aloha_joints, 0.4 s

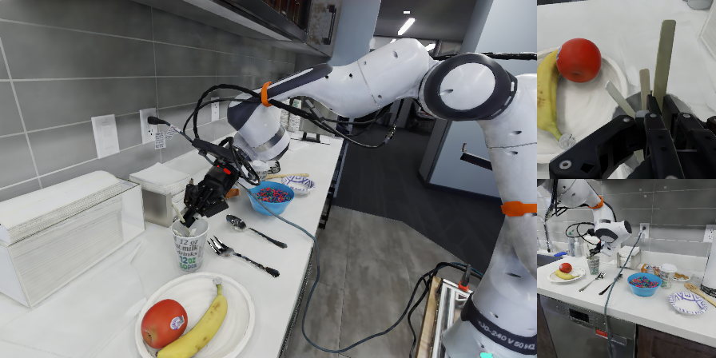R joints 4 30 9 -97 61 117 62, 636 321 134, -7 83 -55, 100 8 -1, 10. Camera 202 643 491, 51 -76 -40, -79 -60 11
[0.074, 0.524, 0.150, -1.687, 1.067, 2.038, 1.079, 0.12]

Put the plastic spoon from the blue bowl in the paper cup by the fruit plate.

[0.068, 0.545, 0.153, -1.706, 1.088, 2.063, 1.030, 0.00]
